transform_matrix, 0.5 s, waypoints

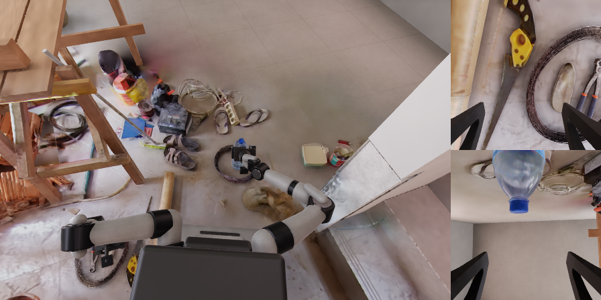R 554 -96 376, 84 10 -53, -11 99 1, 74. L 51 477 232, -22 -6 -97, -32 95 1, 73. Camera -107 -7 1415, 52 0 -85, 4 -100 3
right matrix: -0.524 -0.107 0.845 0.554 -0.049 0.994 0.095 -0.096 -0.850 0.009 -0.527 0.376; gripper: 0.074
left matrix: -0.923 -0.316 -0.218 0.051 -0.310 0.949 -0.062 0.477 0.227 0.011 -0.974 0.232; gripper: 0.073

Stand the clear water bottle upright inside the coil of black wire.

done
